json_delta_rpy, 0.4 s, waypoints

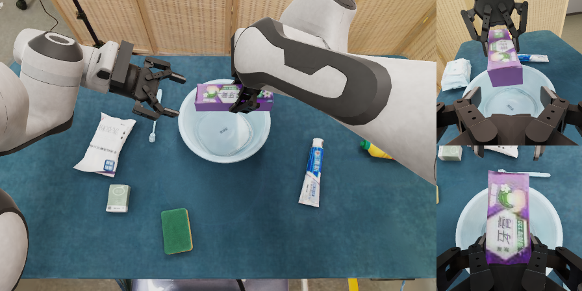R 585 -63 205, -1 42 -91, 100 2 0, 50. L 581 72 209, -7 -90 -44, -99 12 -9, 80. Camera 215 -31 826, 37 1 -93, 2 -100 0

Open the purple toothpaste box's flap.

{"right": {"position": {"x": 0.1, "y": -0.4, "z": -0.1}, "grip": 0.24}, "left": {"position": {"x": 3.6, "y": -40.1, "z": -2.6}, "rotation": {"roll": 0.1, "pitch": 0.1, "yaw": 0.0}}}
